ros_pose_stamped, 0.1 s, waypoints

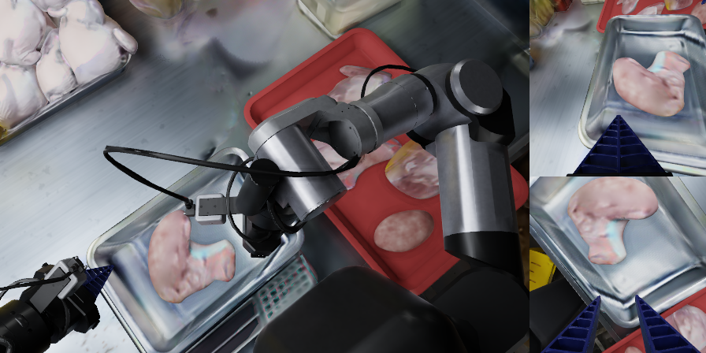R 295 -64 233, 10 27 -96, 81 -58 -9, 45. L 395 166 217, 20 -76 -62, -98 -17 -12, 0. Camera 141 23 1026, 26 -20 -94, -61 -79 0
right_pose: {position: {x: 0.2950, y: -0.0642, z: 0.2333}, orientation: {x: -0.884, y: -0.444, z: -0.106, w: 0.101}}
right_gripper: {position: 0.0454}
left_pose: {position: {x: 0.3951, y: 0.1659, z: 0.2168}, orientation: {x: 0.671, y: -0.600, z: 0.365, w: 0.238}}
left_gripper: {position: 0.0000}

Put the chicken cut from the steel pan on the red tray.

right_pose: {position: {x: 0.2946, y: -0.0559, z: 0.2321}, orientation: {x: -0.881, y: -0.451, z: -0.097, w: 0.100}}
right_gripper: {position: 0.0443}
left_pose: {position: {x: 0.3993, y: 0.1613, z: 0.2177}, orientation: {x: 0.661, y: -0.611, z: 0.362, w: 0.243}}
